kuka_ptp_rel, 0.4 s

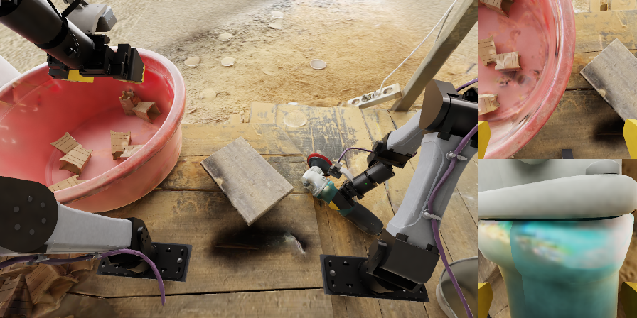R joints -21 143 66 -42 -28 -74, 248 -270 47, -24 59 -77, 65 -50 -58, 87. L joints 12 78 99 -84 7 11, 280 297 496, 46 -2 -89, -2 -100 1, 93. Camera -79 8 751, 56 7 -82, 8 -100 -4

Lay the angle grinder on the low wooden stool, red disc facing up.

R: PTP_REL {A1 0.00, A2 -0.14, A3 -0.07, A4 0.08, A5 0.00, A6 0.46}
R: GRIP(87.7)
